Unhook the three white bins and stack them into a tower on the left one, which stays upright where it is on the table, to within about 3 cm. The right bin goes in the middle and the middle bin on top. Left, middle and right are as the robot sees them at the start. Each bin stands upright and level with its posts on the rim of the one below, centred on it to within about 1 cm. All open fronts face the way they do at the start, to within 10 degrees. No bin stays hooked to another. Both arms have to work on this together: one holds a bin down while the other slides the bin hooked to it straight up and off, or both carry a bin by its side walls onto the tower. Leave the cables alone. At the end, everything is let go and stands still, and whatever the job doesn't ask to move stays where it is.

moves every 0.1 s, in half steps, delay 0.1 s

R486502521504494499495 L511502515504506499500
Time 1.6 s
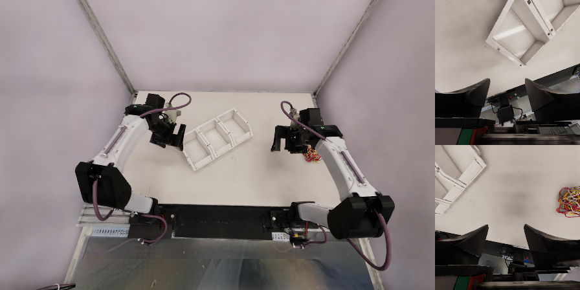C560 R566682344476589539597525503087 L446681349527594519593480470088

R473506543509488498495 L521506530511512497500
R458508568516480496488 L533508548517518496489
R447506588522476495491 L545510559522526493489
R444496601528474495494 L552510564525530492492
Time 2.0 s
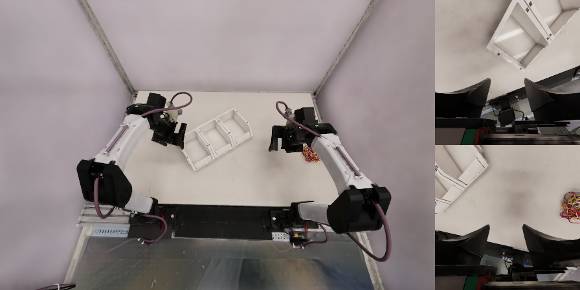C560 R561686348473589536596525510075 L448683354528593522592481465078

R461482589528480495500 L543504552520524493500
R460480593530480495491 L544500554521524491492
R458480595532478496491 L548498555523526491492
R447486604532474494493 L556498565525530490494
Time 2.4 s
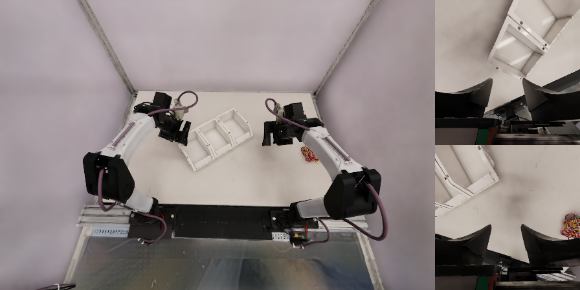C560 R555687359471587540595522520066 L452685361531591526588482456070

R456486586528478495500 L550494556523526489500
R455484590530478495491 L553490561526528488492
R454480594530476495491 L554484565528528488492
R445482606532472496494 L560486573530532487494
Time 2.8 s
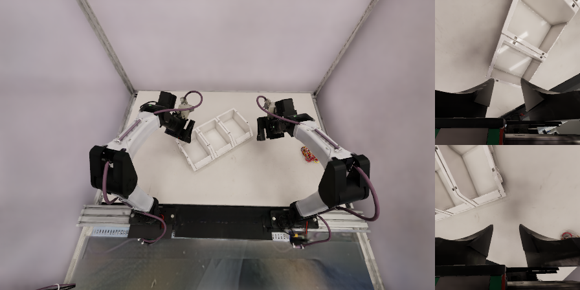C560 R549689369469584543593518532057 L457688367536588529583484446063

R453482589528476497500 L554486563526528488500
R450484584530476497491 L554486563528528488492
R448482586530476497491 L558482566530530489493
R439480596532472498494 L565482572532532487495
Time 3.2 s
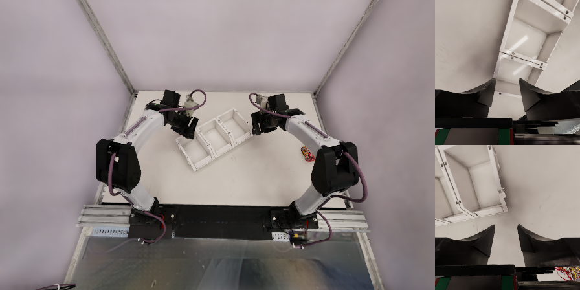C560 R544691379466582546590513542049 L462689375541585533576487437055

R449482582527476499500 L557480562528528488500
R456480567525478498496 L555482559528528488492
R461476556523482500500 L554480557528528488492
R460474554522482501500 L556478557528528488495
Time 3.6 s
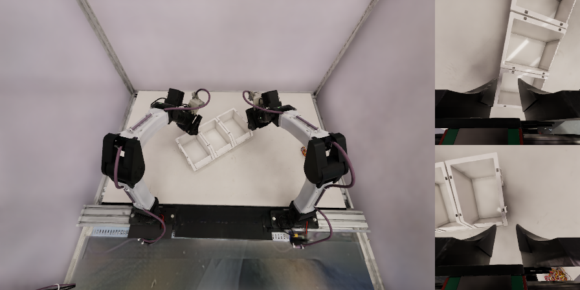C560 R540692388465580549586508550045 L468691382547581535569491429048

R461476550520484503500 L553480552525526490500
R465478541518486502500 L547478545521522489500
R471476534516488504500 L542476539519520490500
R473474526514490503500 L541476535519518490500
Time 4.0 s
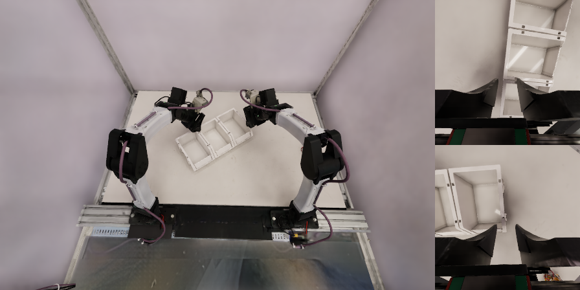C560 R537692392464579550585505553045 L471691388551578537564494423048

R475474525513490505500 L539476532516518492500
R476476521511492505500 L538478530516518492500
R476478521511492505500 L538478530516518492500
R478478521511492505500 L537478526515516491500
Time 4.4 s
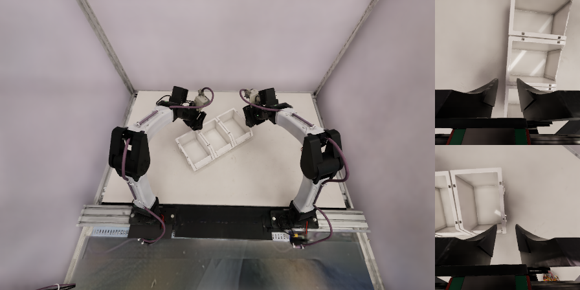C560 R537692393463578551584505554045 L473691391553576538561497421048

R481480518509494504500 L534478521512514493500
R487486511508496502500 L531476518512512493500
R492492506 L527476515510510492500
R498498501 L526476513510510492500
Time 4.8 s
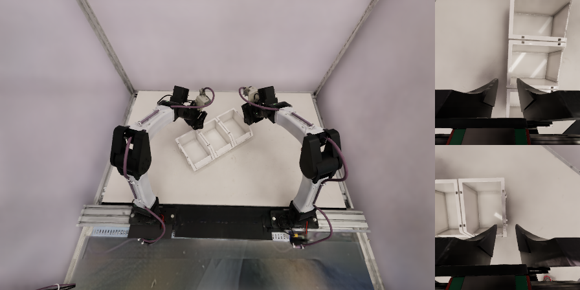C560 R534689396460575553582504557045 L475691392554575538559498419048

L526478511508510492500
L524478510508510494500
L522480510508508494500
L515486508505506495500
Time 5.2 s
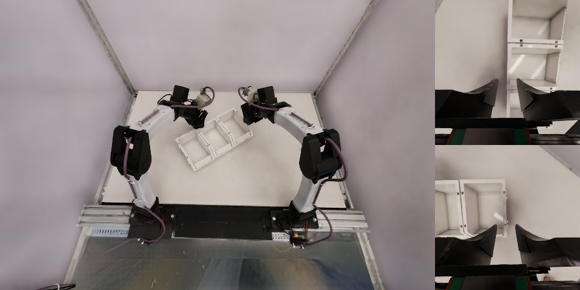C560 R534689396460575553582504557045 L477689393557573538557499418048

L507496504
hold
hold
hold
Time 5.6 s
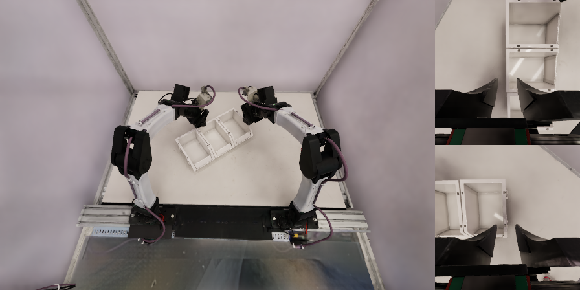C560 R534689396460575553582504557045 L478689394559571538555499417048

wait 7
R500522500498500500500 L502514500500498502491
R496542501498498500500 L507528504500498502491
R493560504 L513546507500500502487
R493572502 L515556506500500502493
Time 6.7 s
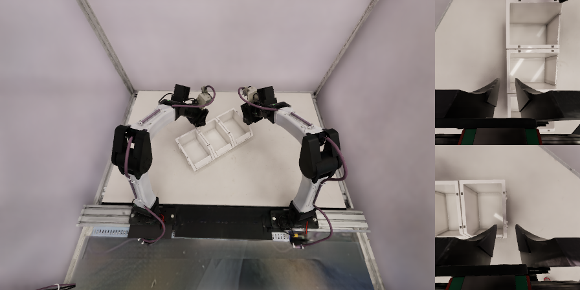C560 R534691397460574554582503557045 L479690395559571538555499416038

R492570498 L515558500498500501495
R492556498500496500484 L512554495498498501495
R489542501502496500484 L510548492498498501495
R489536501502496500489 L508542492
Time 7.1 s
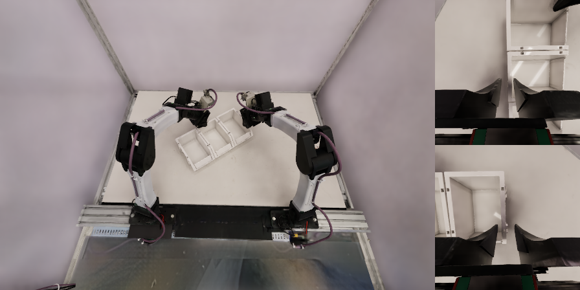C560 R533699397460575552582504557030 L481696396560570538554500416029

R490534498 L506538491
R491536494 L502532490495496503500
R492536492 L501528488495496503500
R492536492 L500526485495496505500
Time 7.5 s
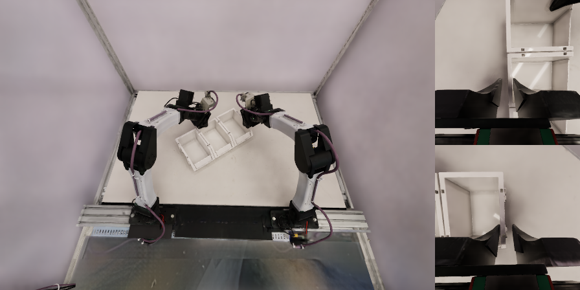C560 R533701399460574553582503557029 L482697397560570539553501415029

R492538492 L498524485493496504500
R492532490 L498526483493496504500
R495528488 L496524484493496504500
R495522488 L498524485493496502500
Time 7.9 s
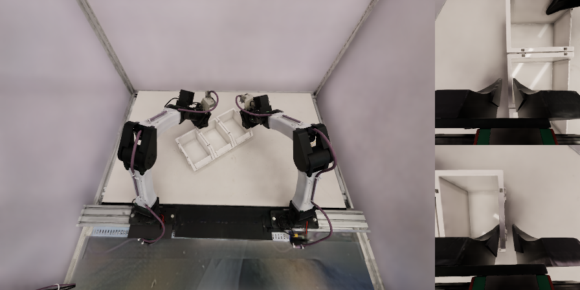C560 R532704399460574553582503557029 L482698397560570539554501416029

R495520488 L499516489496496501500
R495520486 L499506496
R495520486
R495518486 L501494504
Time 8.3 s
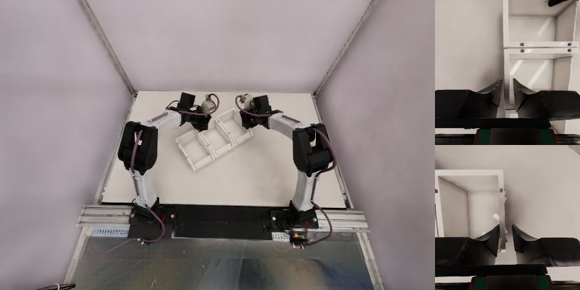C560 R532705399460575553582503557029 L482701395558572538555499417029

R496510493 L501496502
R499504498 L500496502
hold
hold
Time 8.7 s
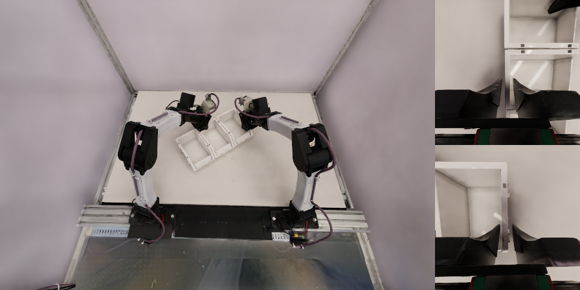C560 R532706398460575552581503558029 L482701395559572538555499417029

hold
hold
R500500500500500502471 L500498500500502500471
R500500500500500502471 L500498500500502500471
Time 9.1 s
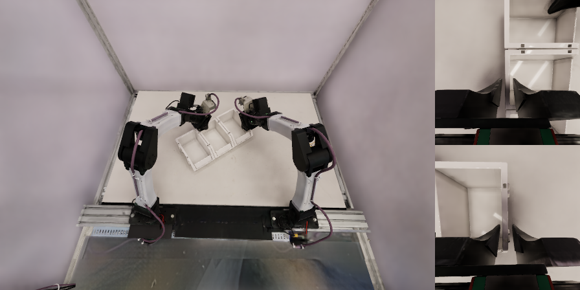C560 R532706398460575552581503558024 L482701395559572538555499417023

R500500500500500502482 L500498500500502500483
R502500500500500500489 L500498500500502500492
R502500500500500500489 L500498500500500500492
R502500500500500500489 L500498500500500500492
R500482500
R502464499500500502490
R500444498
R500424498497500503490
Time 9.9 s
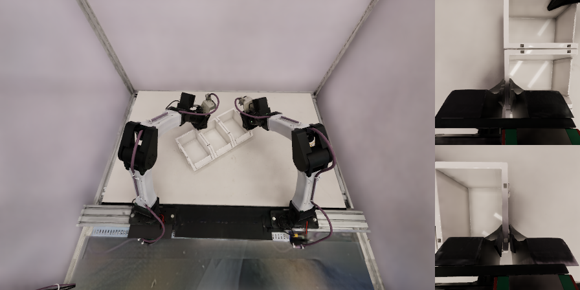C560 R532706398459575552581504558013 L482701395559571538555499417010

R498406500
R498392500
R497384497
R497380497505500505490
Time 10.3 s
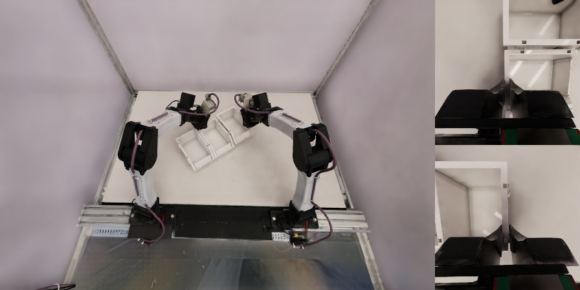C560 R532700397460578549581505558013 L482701395559571538555499417010

R496382499507500506490
R496392499507500506490
R496402499507500506490
R496408499509500506490
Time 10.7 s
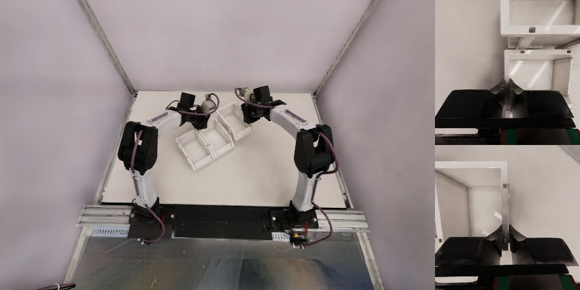C560 R532693397460578548581506558013 L482701395559571538555499417010

R496412499509500506490
R498412500511500507490
R498408501511500507490
R498408501511500507490
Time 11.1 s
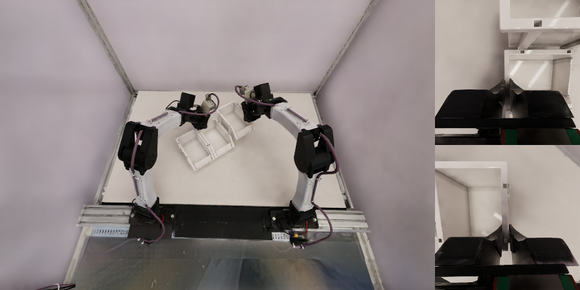C560 R531690397460579547581506558013 L482701395559571538555499417010

R498408501511500507490
R498416501513500505490
R500424502513502505490
R499426504513502505490
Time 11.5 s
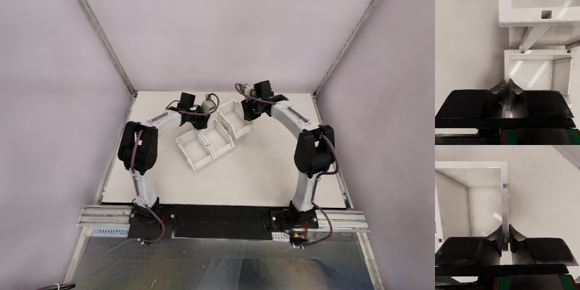C560 R531688397460579546581507558013 L482701395559571538555499417010

R500426506513502505490
R500426506515502506490
R498430508515502506490
R499448506511502505490
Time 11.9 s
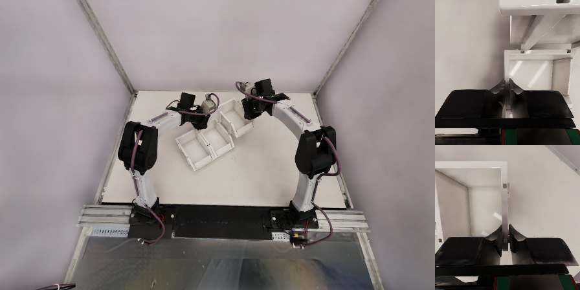C560 R531682397459577549581506559013 L482701395559571538555499417010

R499478506
R500508502
R502524499494502499490
R500524498494502499490
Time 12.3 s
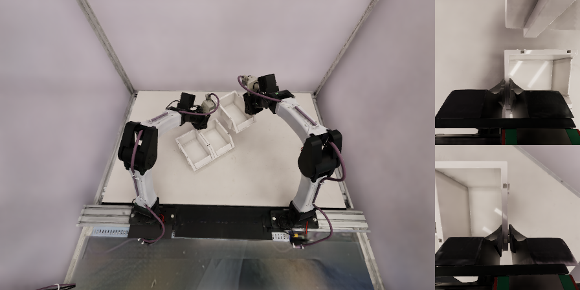C560 R531676398457574553581504559013 L482701395559571538555499417010

R500524500
R502522500
R502522500
R502522500
